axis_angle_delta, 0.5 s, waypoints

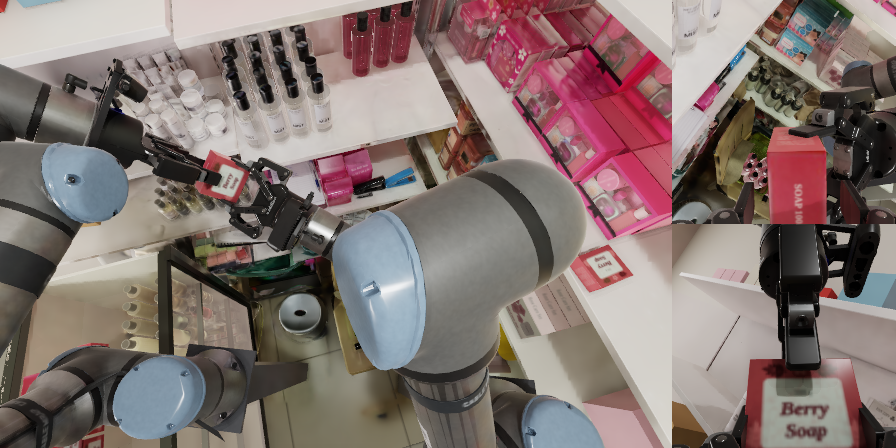R 355 248 478, 36 90 26, 75 -44 50, 69. L 353 270 500, 15 -62 -77, -64 -65 40, 61. Camera 77 2 937, 41 8 -91, 10 -99 -5

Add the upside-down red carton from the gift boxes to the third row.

right position: 0.0 0.0 0.0; rotation: 0.67 -0.48 0.56 0.1; gripper: 2.9
left position: 0.3 -1.1 -1.3; gripper: 2.1
